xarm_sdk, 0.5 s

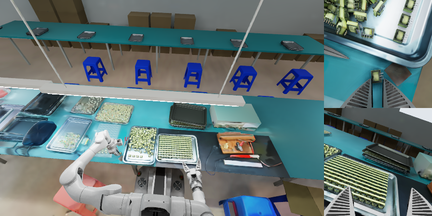R 365 -244 156, 93 4 -36, 15 -94 30, 119. L 433 405 15, 3 -13 -99, -94 -34 2, 21. Camera -93 -12 1260, 68 3 -74, 7 -100 3
right.set_servo_cartesian([364.9, -243.8, 155.9, 140.2, -62.2, 45.6])
right.set_gripper_position(844)
left.set_servo_cartesian([433.3, 404.8, 14.7, 178.8, -7.8, -69.8])
left.set_gripper_position(145)

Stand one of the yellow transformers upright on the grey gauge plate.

left.set_servo_cartesian([448.9, 413.5, 14.1, 179.4, -8.0, -70.0])
left.set_gripper_position(84)
